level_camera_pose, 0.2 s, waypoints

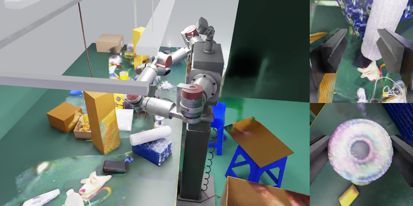R 35 1030 1312, 19 86 -46, -92 0 -39, 64. L -63 889 1171, -17 96 -22, 57 -8 -81, 36. Camera 1151, 0 56 83, 100 0 0
R509758578519586454408500461064 L484722543483596478557492419036

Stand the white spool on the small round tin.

R508759581520586454408500461044
